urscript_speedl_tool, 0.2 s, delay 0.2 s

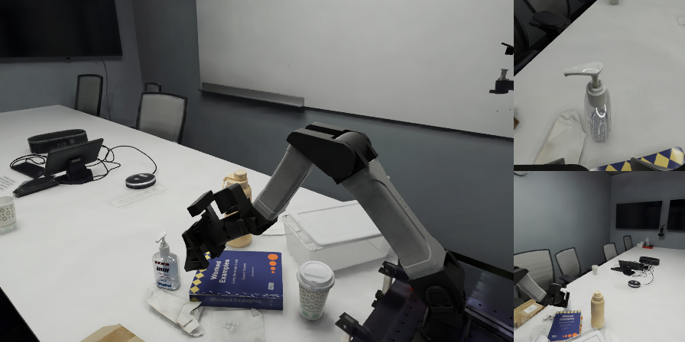R -155 533 688, -82 52 22, 29 4 96, 74. Camera 643, 0 38 93, 100 -1 0

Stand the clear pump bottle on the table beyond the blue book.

speedl(in_tool([-0.001, 0.001, 0.002, 0.00, 0.00, 0.01]), a=5)
rq_move(0)
